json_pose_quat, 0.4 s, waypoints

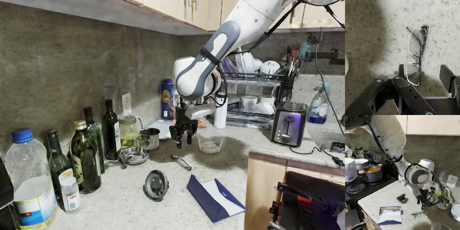R 575 -90 99, -2 -2 -100, 31 95 -2, 54. Camera 224 578 474, 50 -81 -31, -85 -53 1
{"arm": {"position": [0.575, -0.090, 0.099], "rotation": [0.011, -0.157, -0.987, 0.009], "gripper": 0.054}}

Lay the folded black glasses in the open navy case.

{"arm": {"position": [0.606, -0.103, 0.044], "rotation": [0.001, -0.185, -0.983, 0.003]}}
